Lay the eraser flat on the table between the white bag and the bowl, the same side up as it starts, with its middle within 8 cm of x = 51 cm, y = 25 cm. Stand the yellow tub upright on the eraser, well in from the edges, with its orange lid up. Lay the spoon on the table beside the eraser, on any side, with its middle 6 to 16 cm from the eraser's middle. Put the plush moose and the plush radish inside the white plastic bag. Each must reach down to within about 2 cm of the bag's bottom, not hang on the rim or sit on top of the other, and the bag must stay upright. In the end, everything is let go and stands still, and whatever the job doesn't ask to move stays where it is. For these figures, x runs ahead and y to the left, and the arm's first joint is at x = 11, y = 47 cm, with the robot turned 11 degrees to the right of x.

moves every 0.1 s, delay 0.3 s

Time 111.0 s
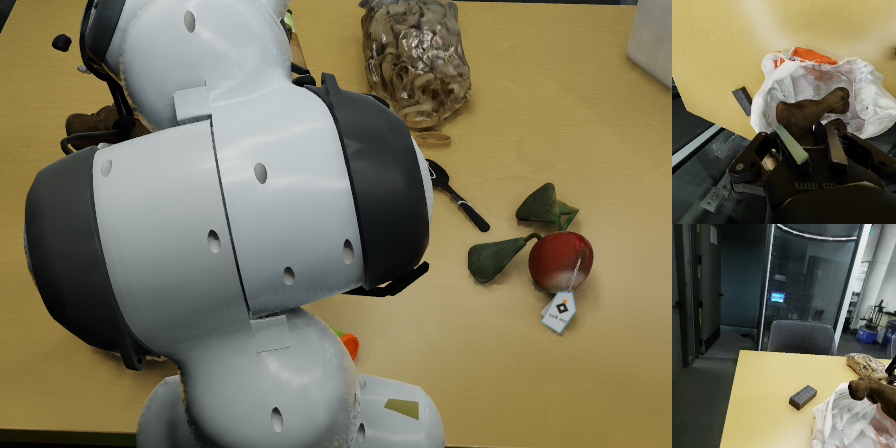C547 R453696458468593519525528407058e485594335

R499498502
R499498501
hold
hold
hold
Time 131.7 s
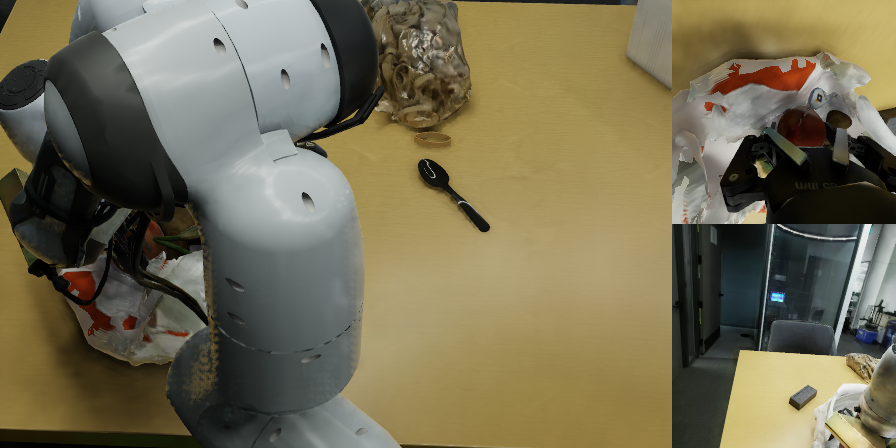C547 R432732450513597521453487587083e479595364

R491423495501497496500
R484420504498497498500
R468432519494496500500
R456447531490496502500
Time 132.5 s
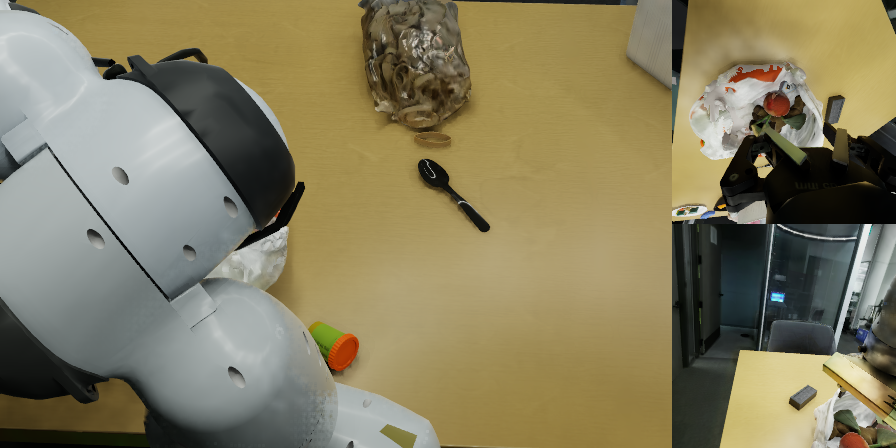C547 R423698453515595529450482585083e468596336

R476513589480499512500
R487537588478499512500
R501562581478499510500
R510573574480497507500
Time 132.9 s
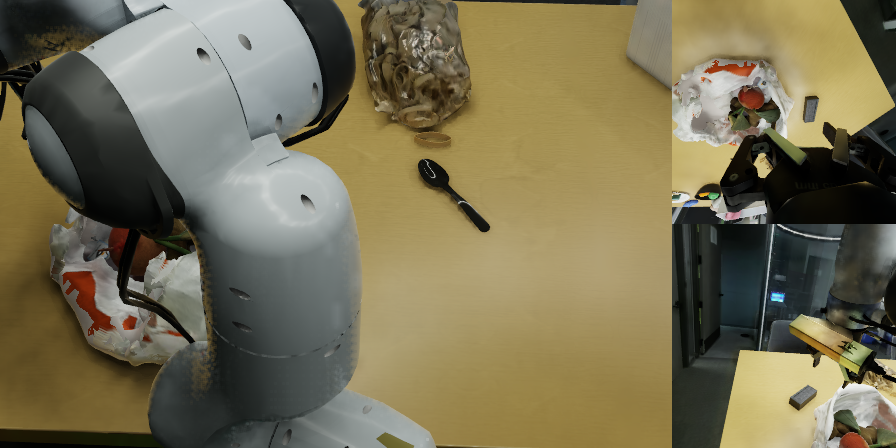C547 R410685473514595527443486581083e479597368

R517575564483496505500e502568579
R522572558485495504500e498565564
R521562548488496503500
R519554540490496502500
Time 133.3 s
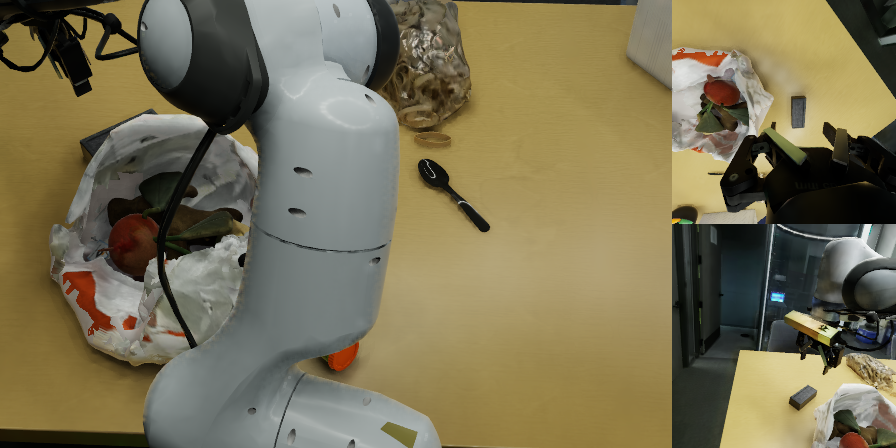C547 R411697496504599513443492582083e487611399

R512539526492497500500
R507527515494497499500
R504519507495498498500
R504514502496498497500
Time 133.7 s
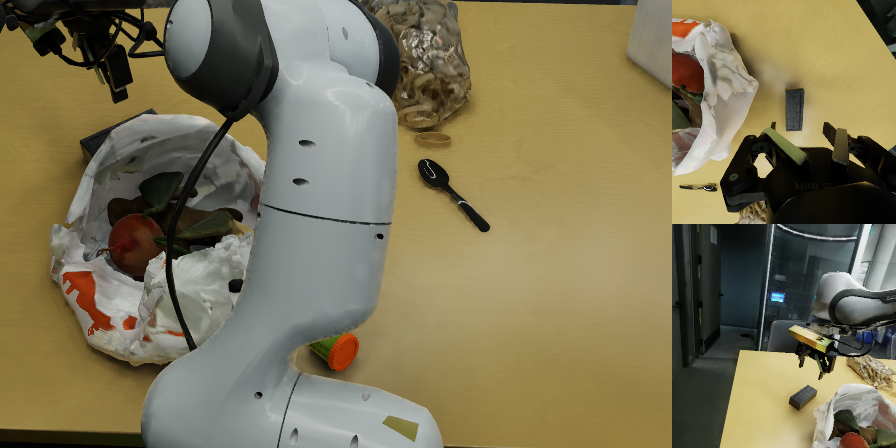C547 R417712510499600505441495581083e488624411

R506514501496499497500
R507515501495499496500
R507515502496499497500
R504512503497499499500
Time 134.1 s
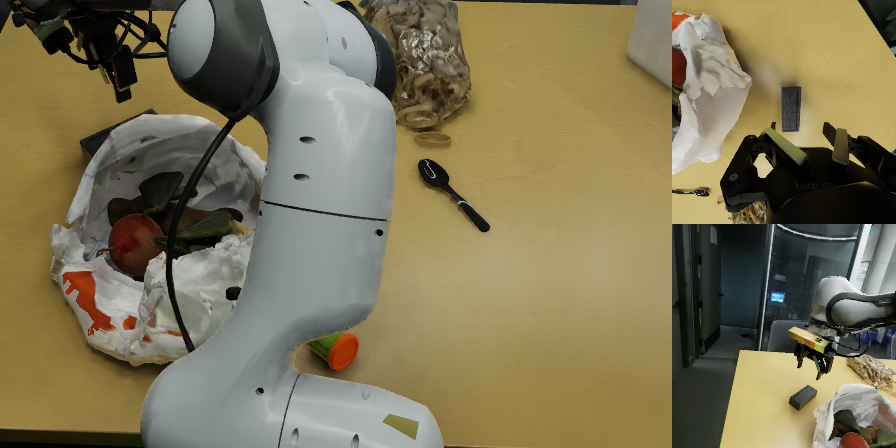C547 R416714512497600503440496580083e488628414

R501507502
R500502501
R500498500
R500496499
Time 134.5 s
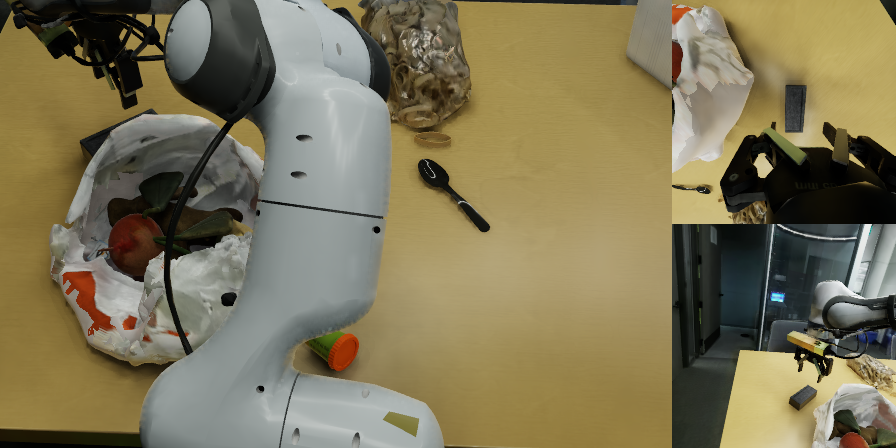C547 R418718512500600500439500580083e487630416

R500496498
R500497498
R501498498
R501498498
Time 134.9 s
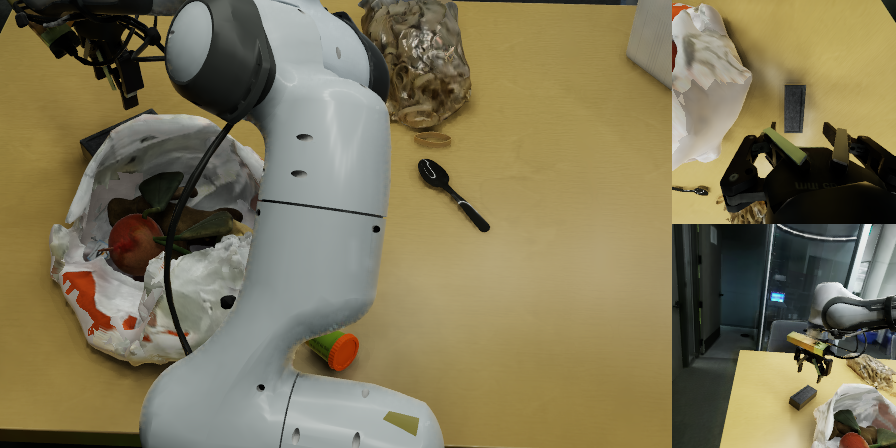C547 R418718513499600499439500580083e487631417

R502498498
R502498498
R502498498
R501499498
R501500497
R501501497
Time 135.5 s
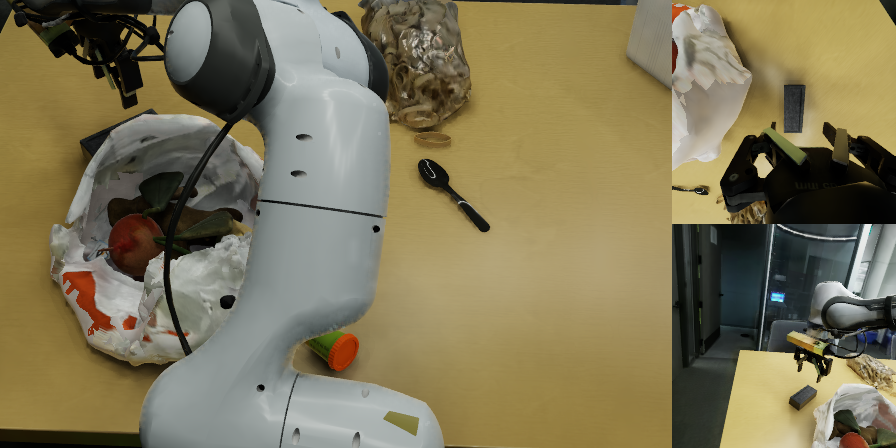C547 R418718513500600500439500579083e487631417

R501502497
R501502498
R501501498
hold
hold
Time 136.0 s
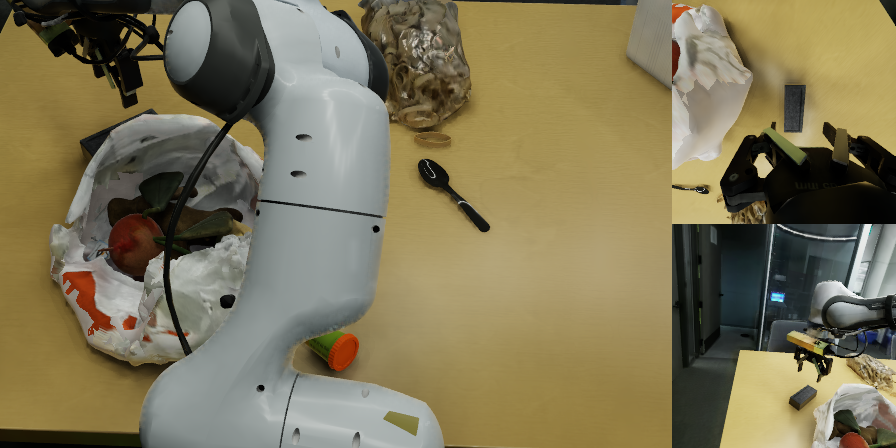C547 R418717513500600500439500579083e487631417

hold
hold
hold
R498500500
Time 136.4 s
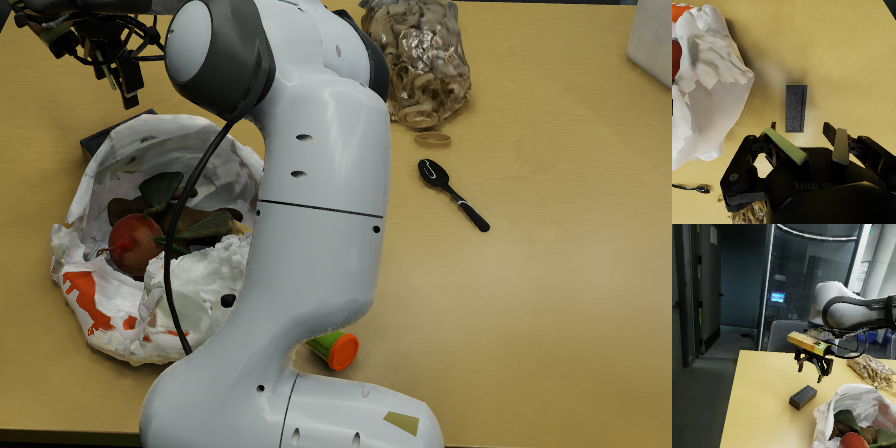C547 R419718512500600499439501579083e487631416

R498500501
R497517500
R496534500
R496547500
R497556502
R498553505
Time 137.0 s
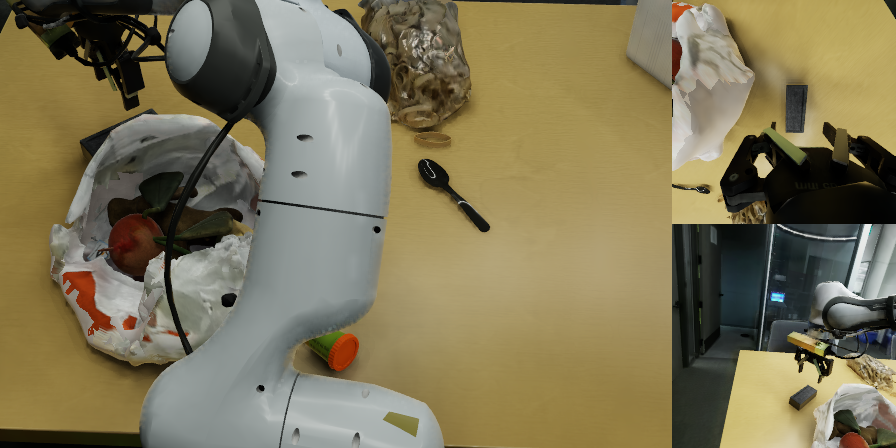C547 R418719512500600499439501579083e487631416

R498546506
R498535507
R497527507
R497520507e490509504
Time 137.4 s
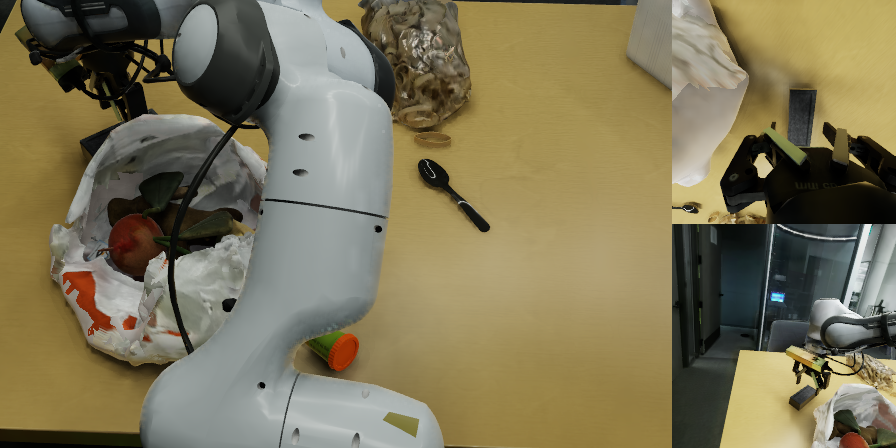C547 R418732510499600498439501579083e488634418

R497516507502501498500e489507503
R496512507502501498500
R495509505
R495506505
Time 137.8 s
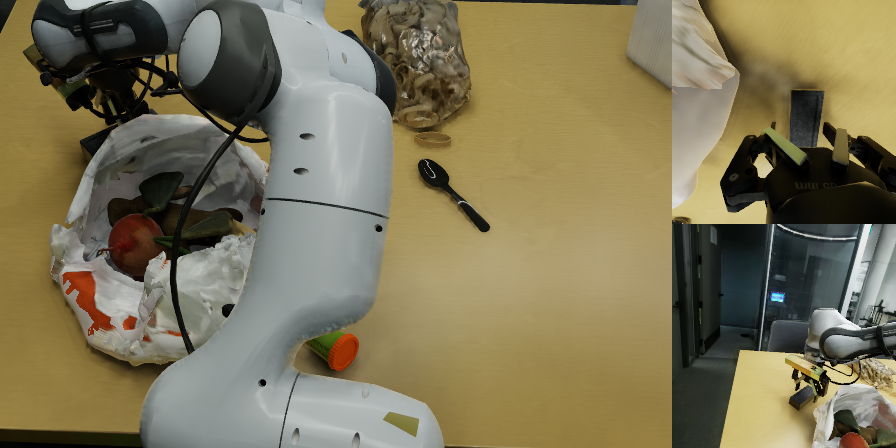C547 R419739511499600498439501579083e488637420

R496506505
R497506505
R497506505
R496505504
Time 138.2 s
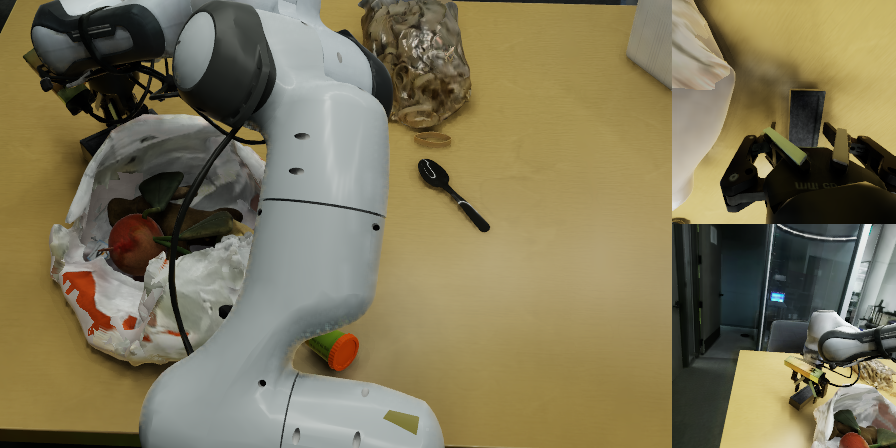C547 R418740511499600499438500579083e487637420

R496503504
R497501504
R498500504
R500500503
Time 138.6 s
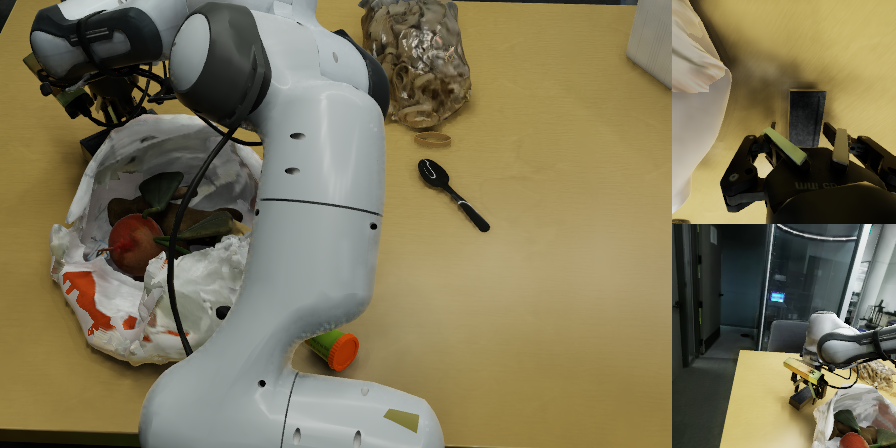C547 R418741511500600500439500579083e486638420

R500501502
hold
hold
hold
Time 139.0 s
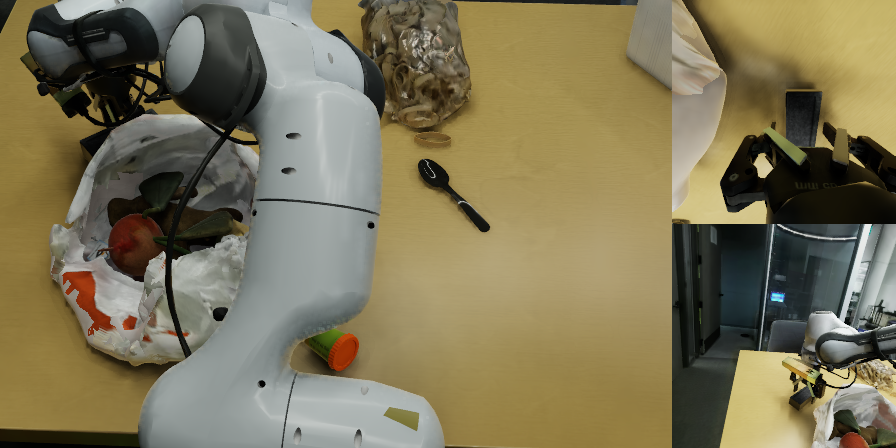C547 R417741512500600500440500580083e486638420

hold
R500498498
R501498498
R501499498
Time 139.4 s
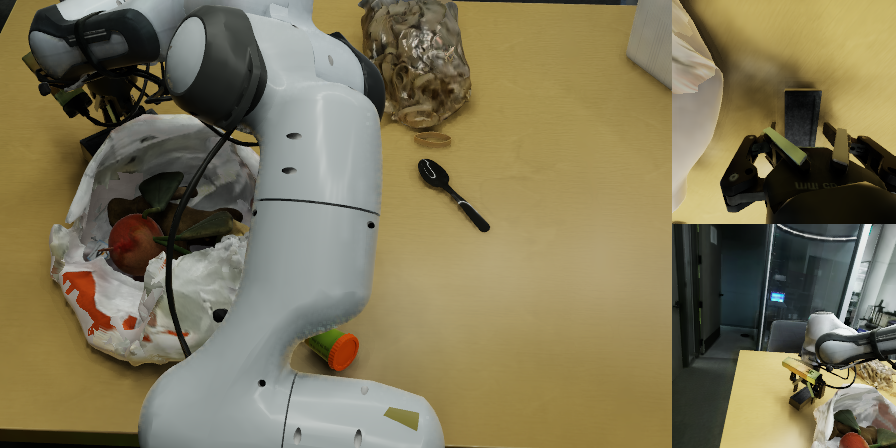C547 R417742513500600500440500580083e486639421

R501499499
R501498499
hold
hold
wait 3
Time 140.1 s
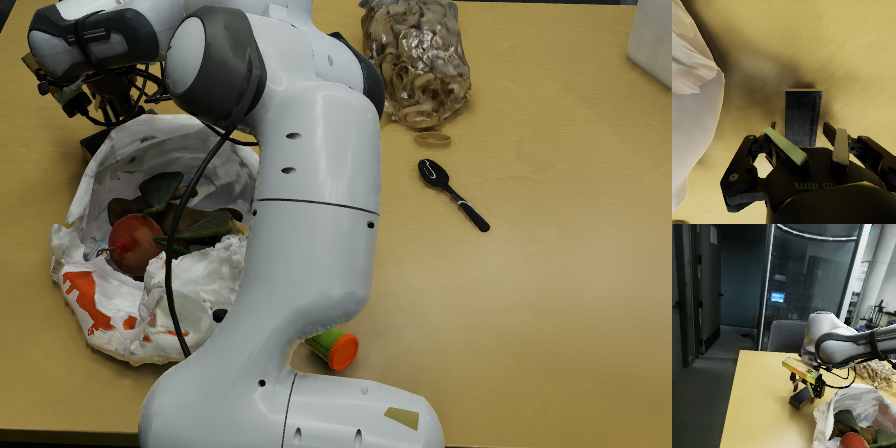C547 R418742512500600500440500580083e485639421

hold
R501500500500500500460
R501499500500500500460
R501500500500500500460
R501500500500500500460
R501500500500500500460
R501500500500500500460
